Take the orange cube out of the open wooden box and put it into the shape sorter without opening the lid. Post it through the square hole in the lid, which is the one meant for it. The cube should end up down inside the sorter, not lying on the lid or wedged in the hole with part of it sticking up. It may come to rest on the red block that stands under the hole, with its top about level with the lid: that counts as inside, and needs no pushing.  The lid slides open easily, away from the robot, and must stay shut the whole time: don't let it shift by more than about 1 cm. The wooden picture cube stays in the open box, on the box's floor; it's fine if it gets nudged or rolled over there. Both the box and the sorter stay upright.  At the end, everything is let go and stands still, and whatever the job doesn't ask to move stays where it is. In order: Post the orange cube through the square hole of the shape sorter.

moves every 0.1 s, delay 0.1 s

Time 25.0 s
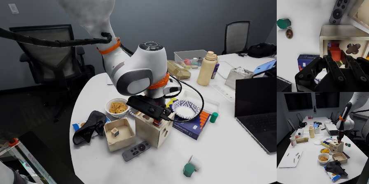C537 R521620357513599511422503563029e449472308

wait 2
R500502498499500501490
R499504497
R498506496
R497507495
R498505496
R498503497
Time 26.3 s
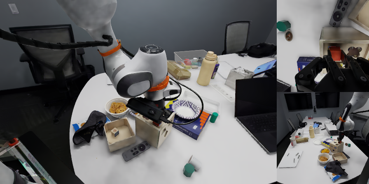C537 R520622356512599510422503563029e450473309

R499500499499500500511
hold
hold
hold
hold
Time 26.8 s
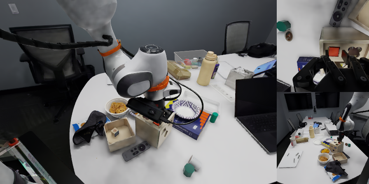C537 R520622356512599510422503563040e450473309

hold
hold
hold
hold
R499494500
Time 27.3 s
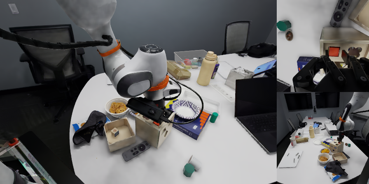C537 R520622356512599509422504562040e450473309

R499488500
R500474500
R499461501
R499452502502501501526
R497448502502501501526
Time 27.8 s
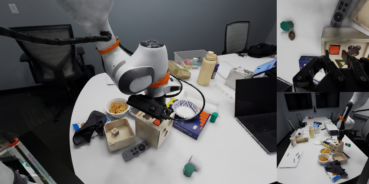C537 R521616355512599508422505563043e447471306

R496455501502500501540
R495464499501500500535
R494477499501500500525
R494488498501500500516
R494494498501500500507
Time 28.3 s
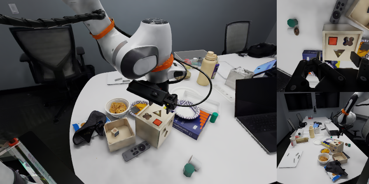C537 R521604356512599509423504563087e441466300

R495496499
R496496499
R496495500
R497495500
R497496500
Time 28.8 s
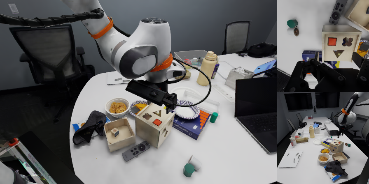C537 R521604356512599509423504563087e441465299

R498497500
hold
hold
hold
hold
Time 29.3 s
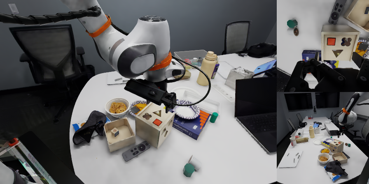C537 R520603355512599509422503563087e440465298

hold
hold
hold
hold
hold
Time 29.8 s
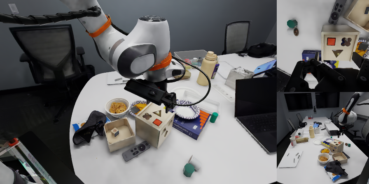C537 R520603355512599509422503563087e440465298

hold
hold
hold
hold
hold
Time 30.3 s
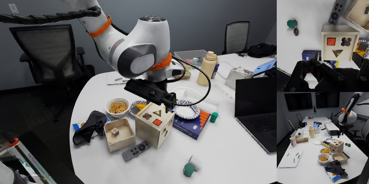C537 R520603355512599509422503563087e440465298

hold
hold
hold
hold
hold
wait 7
done
